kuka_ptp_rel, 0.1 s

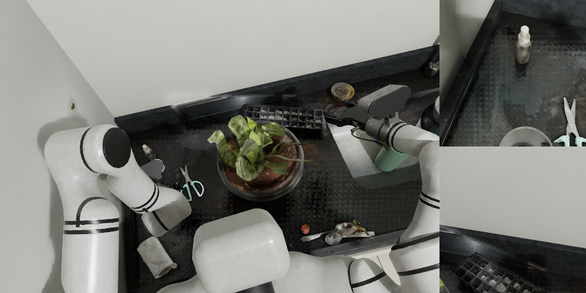R joints 7 111 -49 -115 -128 -85 152, 431 -326 246, 79 21 -57, 27 -96 2, 62. L joints -112 -85 29 -119 140 -49 -172, 361 192 121, 51 16 -84, 29 -96 0, 6. Camera 1 1 960, 49 1 -87, -18 -98 -11

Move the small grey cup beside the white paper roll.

L: PTP_REL {A1 -0.02, A2 -1.83, A3 -1.42, A4 -2.13, A5 -1.67, A6 -3.32, A7 -3.03}
L: GRIP(0.0)
